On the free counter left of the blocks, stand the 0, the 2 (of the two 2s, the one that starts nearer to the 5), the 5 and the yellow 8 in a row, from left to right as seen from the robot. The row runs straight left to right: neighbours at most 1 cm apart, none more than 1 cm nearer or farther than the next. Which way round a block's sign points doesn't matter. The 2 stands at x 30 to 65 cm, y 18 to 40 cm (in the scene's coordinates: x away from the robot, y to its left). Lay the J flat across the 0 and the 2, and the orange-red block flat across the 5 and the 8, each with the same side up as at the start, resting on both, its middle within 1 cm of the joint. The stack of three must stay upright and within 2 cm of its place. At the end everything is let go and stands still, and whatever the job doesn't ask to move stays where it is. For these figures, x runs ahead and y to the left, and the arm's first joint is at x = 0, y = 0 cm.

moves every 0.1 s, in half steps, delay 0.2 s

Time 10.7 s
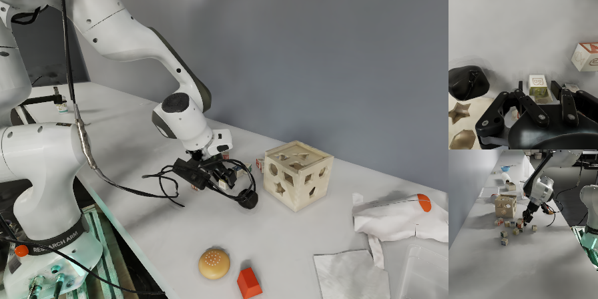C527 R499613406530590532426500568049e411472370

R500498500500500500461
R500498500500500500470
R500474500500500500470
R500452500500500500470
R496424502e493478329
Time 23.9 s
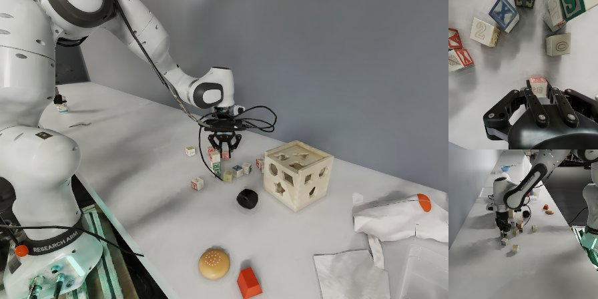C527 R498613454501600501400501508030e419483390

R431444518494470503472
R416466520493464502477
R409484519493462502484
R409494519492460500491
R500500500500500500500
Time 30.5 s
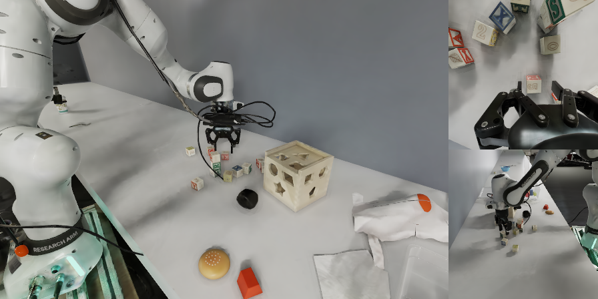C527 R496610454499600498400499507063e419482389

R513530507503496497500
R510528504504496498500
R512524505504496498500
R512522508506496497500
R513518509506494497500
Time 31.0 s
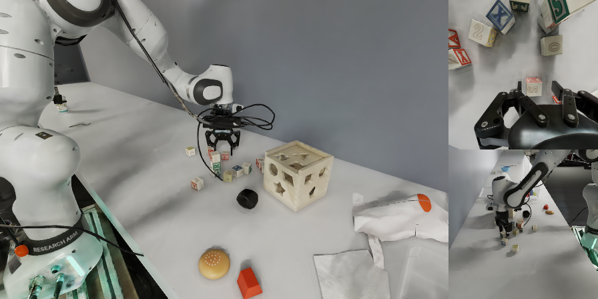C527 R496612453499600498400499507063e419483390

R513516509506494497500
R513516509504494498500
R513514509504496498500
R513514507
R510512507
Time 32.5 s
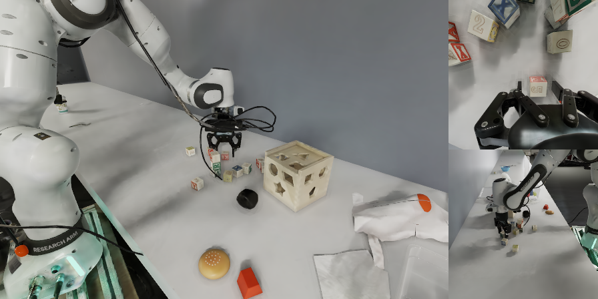C527 R497615454500600500400500505063e420484391

hold
hold
R497498497
R497498497
R497498497
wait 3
R499498499500500500460
R499500499499500499460
R500498500499500499460
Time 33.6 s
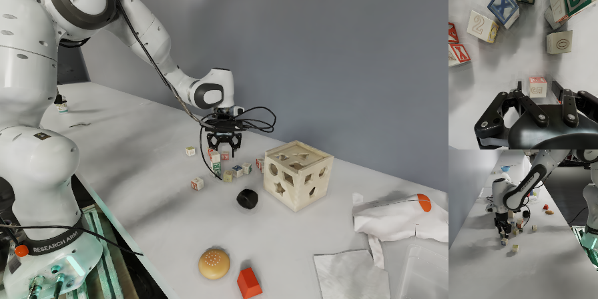C527 R497615454500600500400500505061e420484392

R500498500499500499460
R499498499499500499461
R499498499499500499470
R499476499499500499470
R499454499499500499470
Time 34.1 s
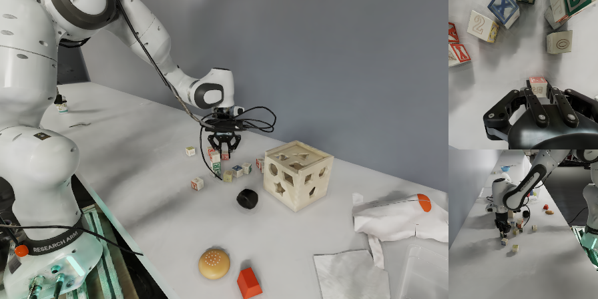C527 R497615454500600500400500505030e420484391

R489434503500490500490
R476420508500482500490
R452430516501470499490
R433444522501460499490
R419466526500452500490
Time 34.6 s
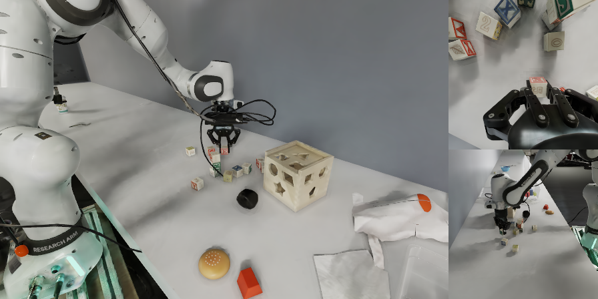C527 R496607456500600499400500500030e419482389

R409482524500448500490
R407494523500444500490
R409498522500444500490
R412498522501444499490
R413500523501444499490
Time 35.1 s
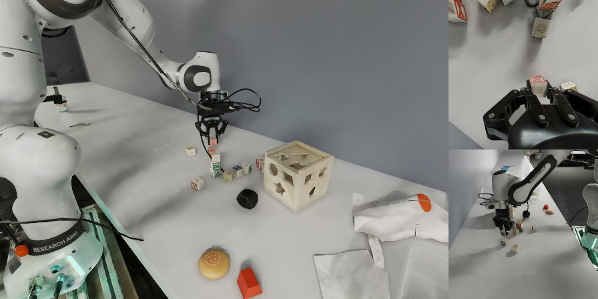C527 R483602463499600499404499473030e414479385

R415502524503446497490
R416504526503450497490
R417508527504464496490
R419512528506476497490
R426522527506486497490
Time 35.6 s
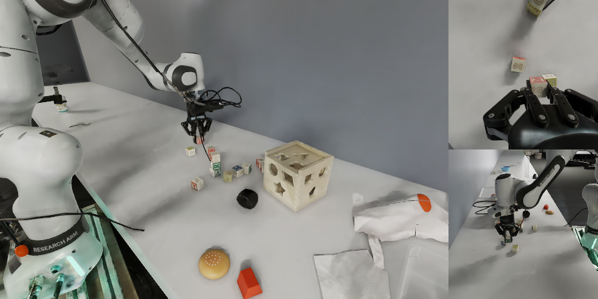C527 R467602469498600497416497446030e411477384

R436528522506492497490
R454528517507496496490
R475534507505498494490
R492538500505500494490
R500540494504500496490
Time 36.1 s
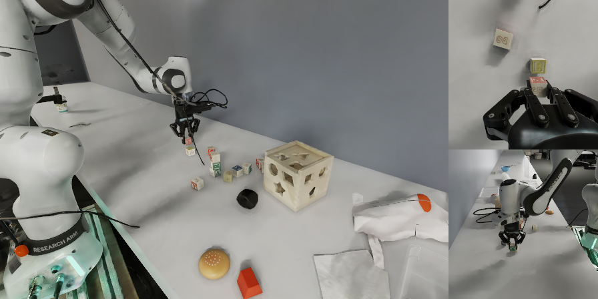C527 R454605474498600497421497438030e408477385

R503536494504502496490
R503532497506502497490
R504530498507502496490
R504528498506502497490
R503528497506500497490
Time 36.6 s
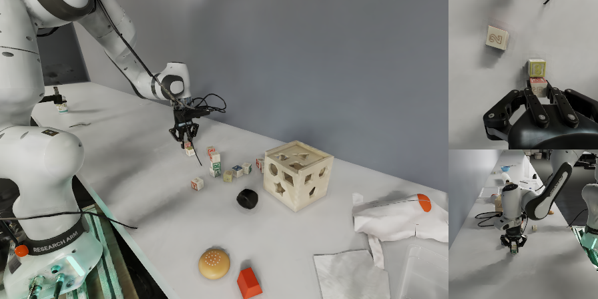C527 R453610472499600497421497438030e408478387

R503524500507500498490
R501520501507500498490
R500514503507500498490
R499512504507500498490
R497510506507500498490
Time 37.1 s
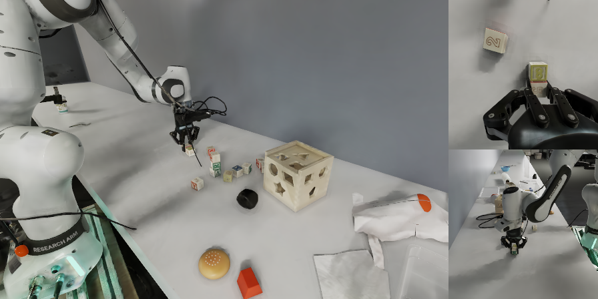C527 R454613471499600496421497439030e409479388

R497510506507500498490
R497508503
R499506501
hold
hold
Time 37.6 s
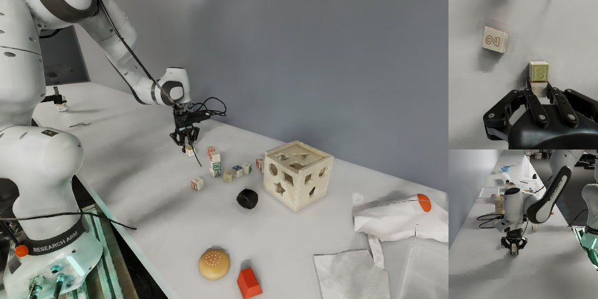C527 R454614472500600499421500439030e409479388

hold
hold
R497500497500500500530
R497500497500500500530
R497500497500500500530
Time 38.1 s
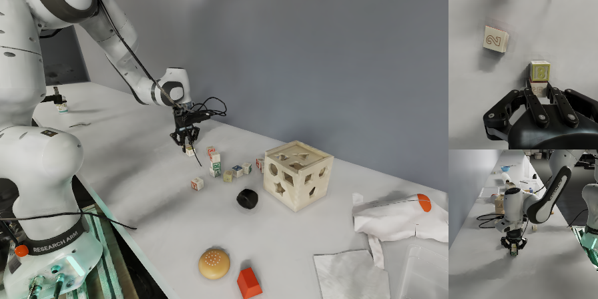C527 R454615472500600500421500439030e409479388

R497496500500500500521
R499470501500500500512
R500446503
R508420500500504500500
R515402495499508501500
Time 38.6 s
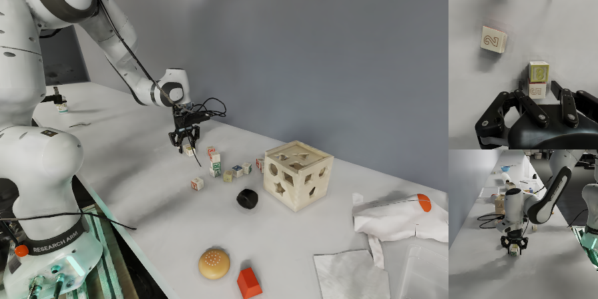C527 R454615472500600500421500439060e409479387

R543410483496516502500
R570426475494522500500
R591452470493528499500
R597474470491528497500
R573488478490522499500
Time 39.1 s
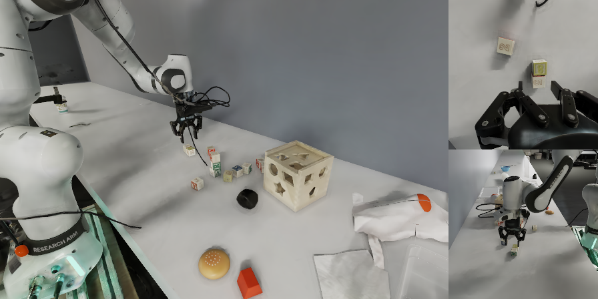C527 R459602472499600503417501445060e409476381

R563498485490520499500
R555504491492518500500
R552508494492516500500
R548508495492514500500
R541510497493514502500
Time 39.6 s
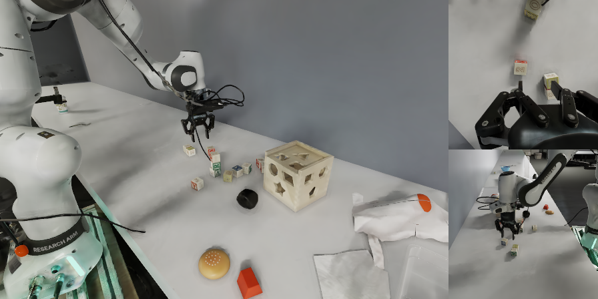C527 R472600467501600503410502456060e412476381

R533510500493512502500
R528510502493510502500
R526510502493510502500
R524510503494508500500
R526510502494508500500
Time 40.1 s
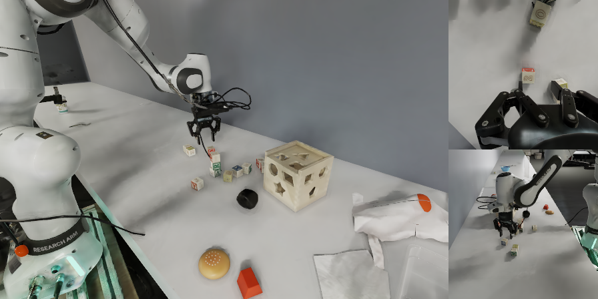C527 R477603466501600502408501461060e414477383

R524506503496508502500
R520504505496506502500
R516500507496504502500
R513498507
R512498508
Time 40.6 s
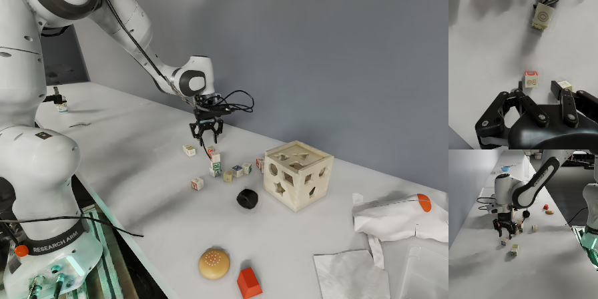C527 R479605465500600501407501464060e415478385

R510496507
R509498505
R506498503
hold
hold
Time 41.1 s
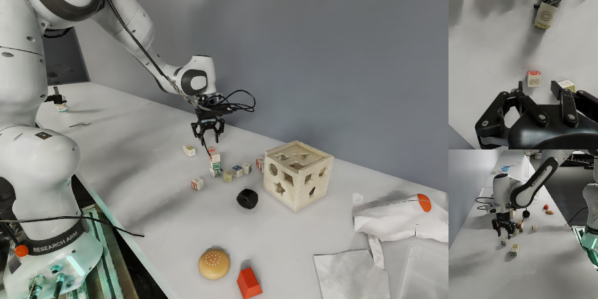C527 R481604466500600501407500465060e415479386

hold
R496500499
R496500499
R497500497
hold
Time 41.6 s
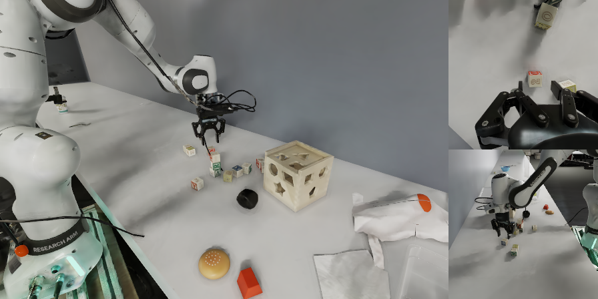C527 R481604466500600499406499465060e415480387

hold
hold
hold
R497500497
R497500497
R497500497
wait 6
R503510506
R506524508
R507524510
R507534510
R510538510
R512540511
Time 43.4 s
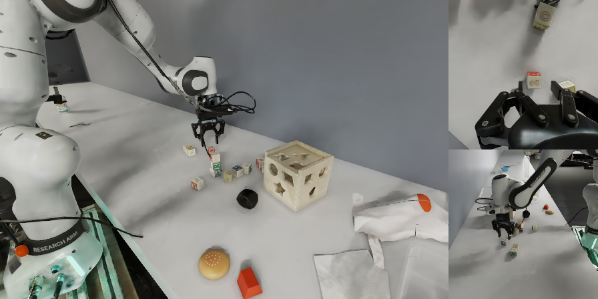C527 R480606466499600499406498466060e415480387

R510534512
R509530511
R507528510
R509530508
R509526508
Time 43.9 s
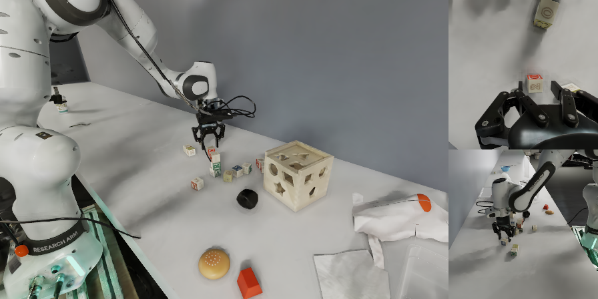C527 R480610466499600498406498466060e416481389

R506526505
R504524504503496497500
R506520505503496497500
R507516507503496497500
R509514508
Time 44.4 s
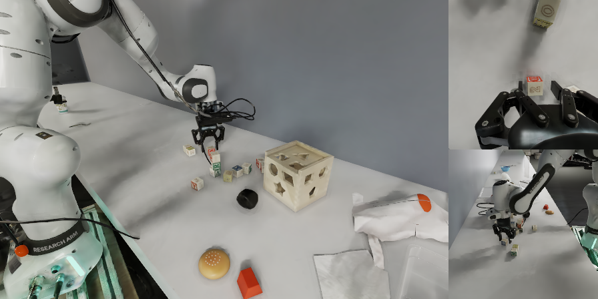C527 R480613465499600498406498467060e416482390

R509512508
R509512508
R507512507
R507510504
R506506503
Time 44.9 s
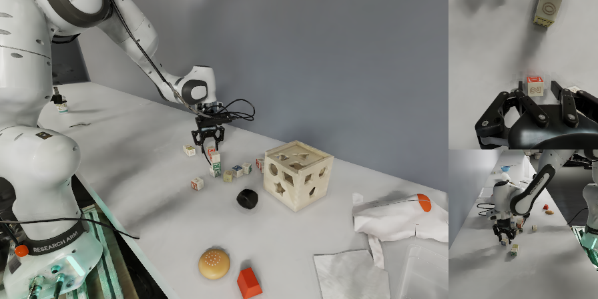C527 R480614465500600499406500466060e416482391

R504500501
R503498503
R502496504
R500496503
R500496503
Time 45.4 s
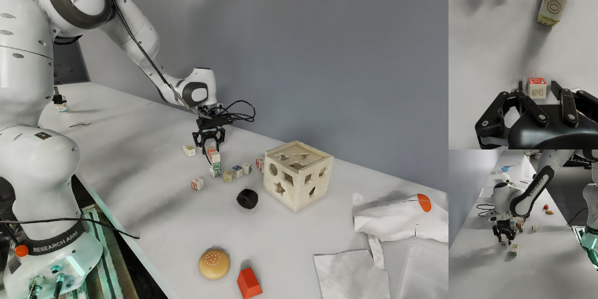C527 R481615466500600499406500465060e417483391

R500496503
R501496501
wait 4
R499500499499500501460
R499502499499500501460
R499500499499500501460
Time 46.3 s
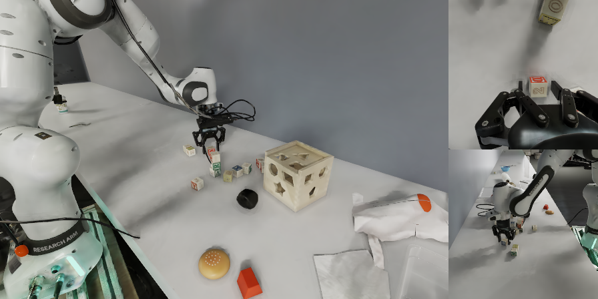C527 R481614466501600500406501465058e417483391

R499500499499500501460
R499500499499500501464
R497500497499500501470
R497478500500498500470
R496456502500498500470
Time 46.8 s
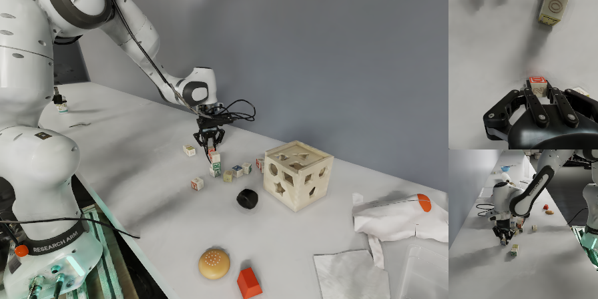C527 R481614466500600499406500465030e417483391

R478438509500492500490
R459428514500488500490
R439432522500482500490
R426442524500480497490
R420458524498478496490
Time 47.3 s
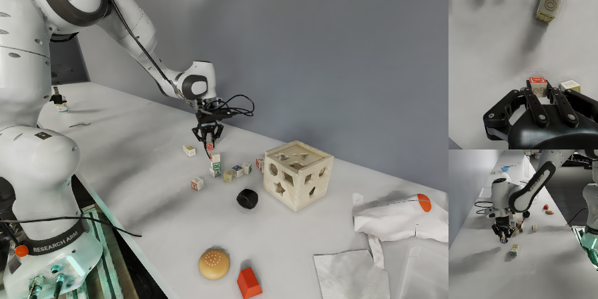C527 R478608469499600500407499462030e416481389

R417470521497478494490
R417482519497478494490
R417488516497480494490
R418498514497480494490
R418504514497482494490
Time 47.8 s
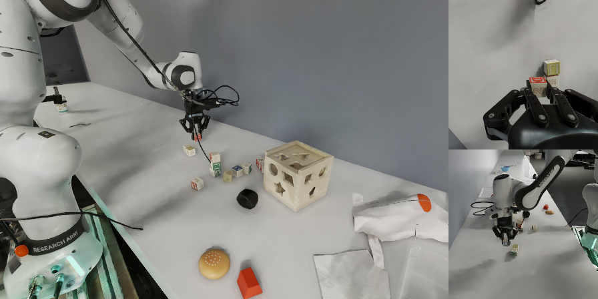C527 R464601477498600501414499450030e411479387

R431522510498484496490
R448534503500486494490
R467536500500490494490
R490542493501494493490
R501542490503496491490
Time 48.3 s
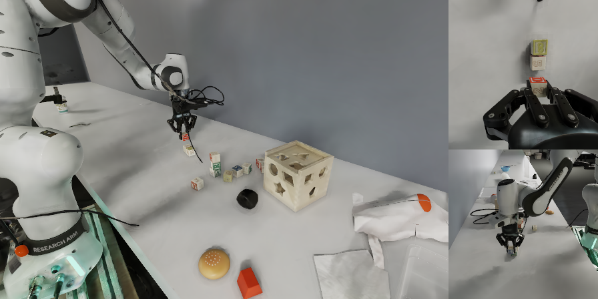C527 R449604481497600499420497441030e409479388

R508540488503496491490
R508536488503496491490
R508530491504496493490
R508528491504498493490
R508526491504498493490
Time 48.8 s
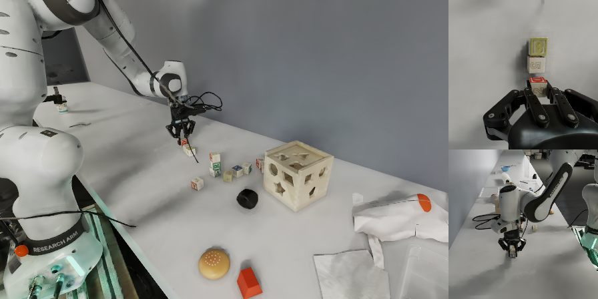C527 R448610480497600498420496440030e409480390

R508526491504498493490
R508522491503498494490
R507516493503498494490
R507512496503498494490
R507508498505498494490
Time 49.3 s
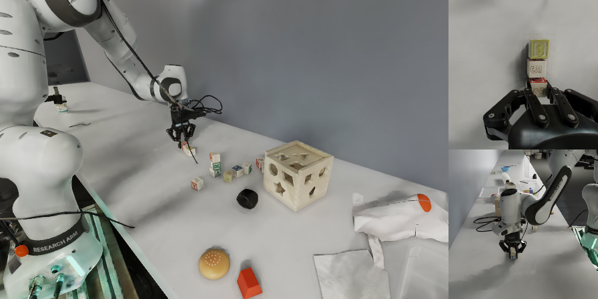C527 R448613479498600498420497440030e409481391

R507506498505498494490
R507506498505498494490
R505506494503498494490
R503504494
R503500494
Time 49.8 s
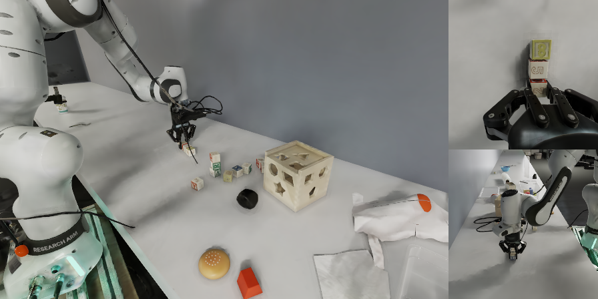C527 R449614479499600499421498439030e409481391

R500500494
R500500494
R497500494
R497500494
R498500496
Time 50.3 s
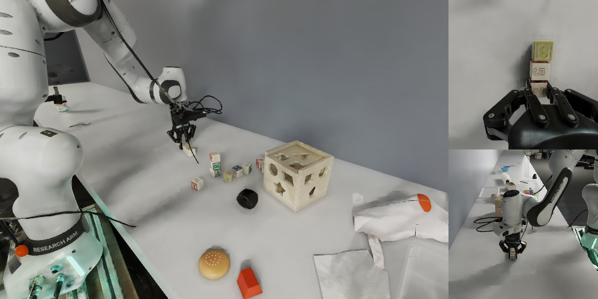C527 R449614479500600500422500438030e409481391

R497500497
hold
hold
hold
R499500499499500501530
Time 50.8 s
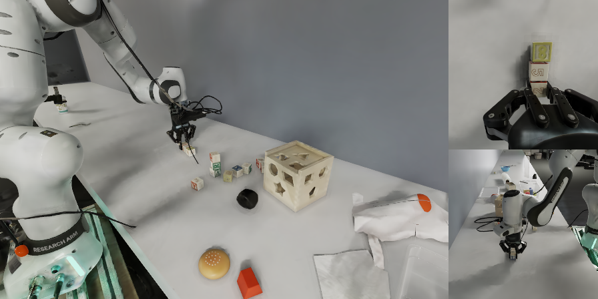C527 R449614479501600500421500439030e409480391

R499498499499500501530
R499498499499500501530
R500496503500500500521
R500470506501500501512
R503446506
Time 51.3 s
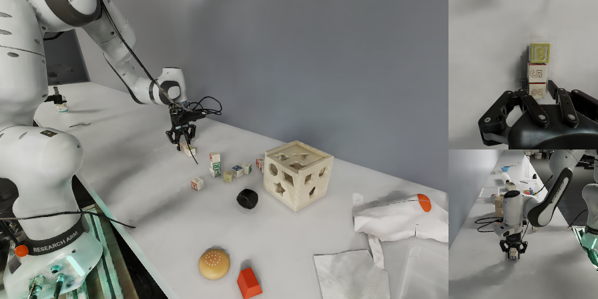C527 R449615478500600499421500439052e409480390

R512428492499504499500
R522418479494508497500
R540432460490516493500
R553448446486520492500
R561466434484524491500
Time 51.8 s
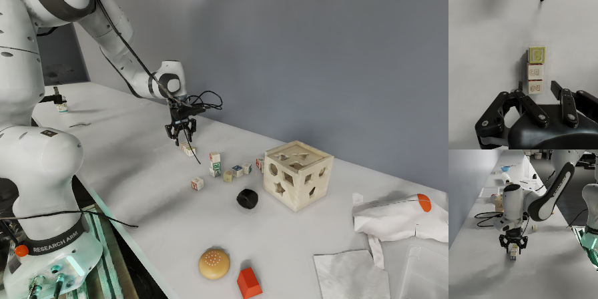C527 R450607476501600498420500441060e408478386

R563480430481526491500
R564486428480528489500
R561488428480530489500
R563488430478530491500
R564486431480530492500
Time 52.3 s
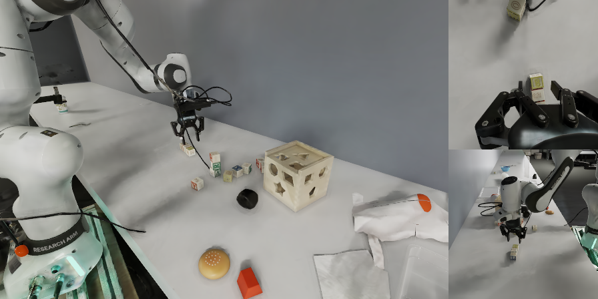C527 R462602464507599487411500454060e409476382

R567484431480530492500
R570484434477530492500
R571488435477530492500
R571492441479528494500
R557498463483520495500
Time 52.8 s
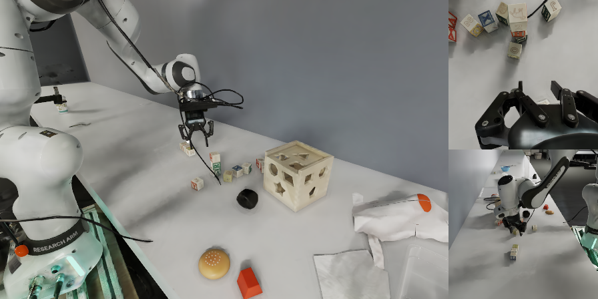C527 R472601449508596473404500472060e411476381

R553502470484518496500
R547504476486516498500
R544504476486514498500
R543504480486512498500
R539504484489510498500
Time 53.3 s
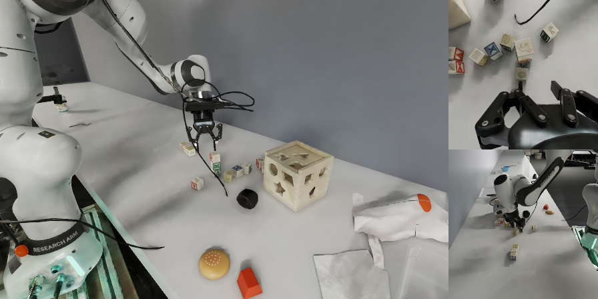C527 R481601439505593464401500485060e413477382

R534506490490508499500
R530506495491506497500
R527506495493506499500
R527506495493506499500
R527506495492506500500
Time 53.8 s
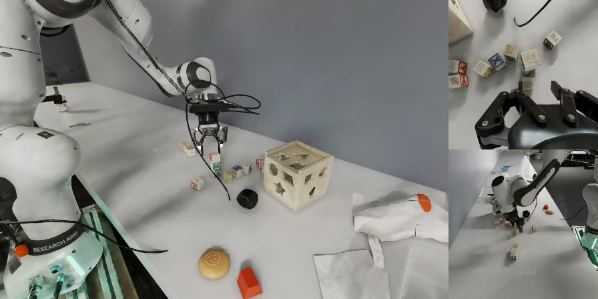C527 R485602435504591460400500490060e415478384

R525504496493504499500
R523502502493504499500
R517502505
R514500508
R514498508
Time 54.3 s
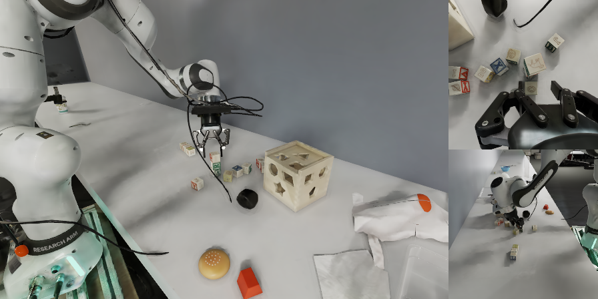C527 R487603432503590457400500493060e416479385

R514498508
R513498509
R512500508
R509502505
R504502504
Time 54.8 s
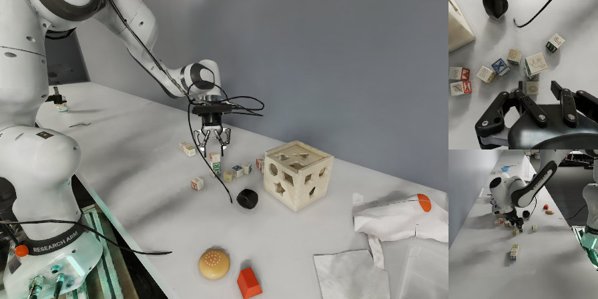C527 R488603433503590456400500494060e416480386

hold
hold
hold
R496498499
R496498499
